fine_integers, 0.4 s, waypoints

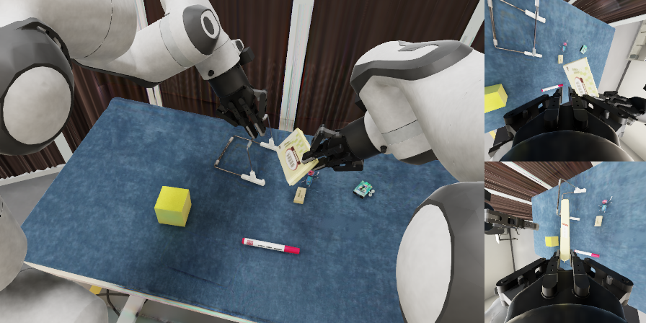R 452 -93 266, 4 66 -75, 5 -75 -65, 19. L 510 48 267, -14 -53 -83, 9 -85 53, 14. Camera -99 -95 872, 63 18 -75, 28 -96 0
45231,-9255,26617,-24255,-444,-704,1899,51012,4850,26690,25719,590,-2192,1378

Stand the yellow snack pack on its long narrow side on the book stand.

50454,-4541,21172,-27540,1012,-4281,44,57912,9973,21730,26698,-10070,-2268,0
